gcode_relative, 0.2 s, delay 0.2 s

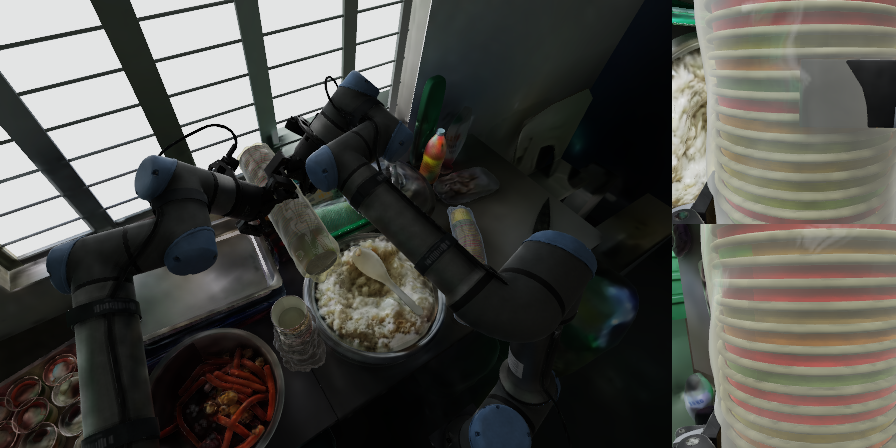R 630 -116 503, 1 71 -71, -6 -71 -71, 81. L 574 -118 506, 0 -71 -71, 0 -71 71, 80. Camera 71 68 1129, 53 -32 -78, -52 -85 0

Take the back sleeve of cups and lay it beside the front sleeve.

T1 G91 G1 X0.0 Y0.0 Z0.0 A0.0 B0.0 C0.0 S40.6
T2 G91 G1 X0.0 Y0.0 Z0.0 A0.0 B0.0 C0.0 S87.6
